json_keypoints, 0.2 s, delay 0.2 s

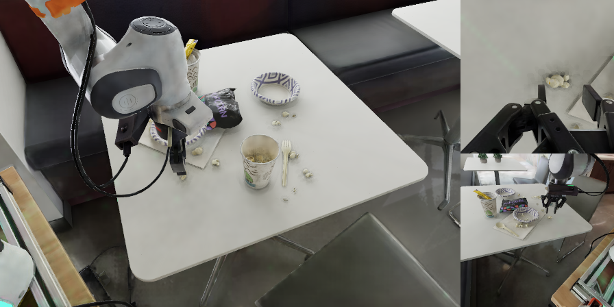R 417 0 51, 1 0 -100, 59 81 0, 45. Camera 185 -433 637, 44 49 -75, 75 -66 0
{"arm": {"points": [415.9, 0.0, 171.1, 398.0, -26.4, 51.0, 435.8, 25.9, 51.2]}}

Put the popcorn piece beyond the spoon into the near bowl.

{"arm": {"points": [415.7, -1.5, 138.3, 397.4, -28.0, 18.4, 434.9, 24.0, 18.3]}}
